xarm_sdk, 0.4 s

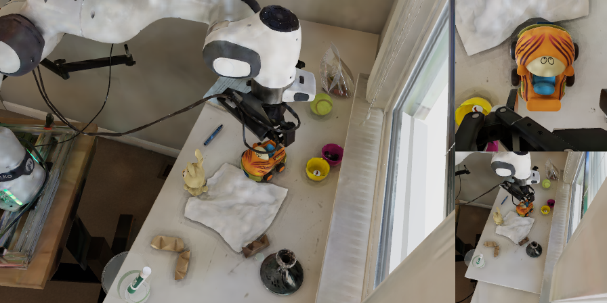R 721 -4 100, 1 4 -100, -68 73 2, 87. Camera 656 -590 822, -3 60 -80, 100 5 0
arm.set_servo_cartesian([721.3, -4.4, 100.4, 178.7, 2.1, -136.9])
arm.set_gripper_position(848)

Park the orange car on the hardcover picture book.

arm.set_servo_cartesian([727.4, -15.4, 98.6, 179.8, -0.1, -137.5])
arm.set_gripper_position(849)
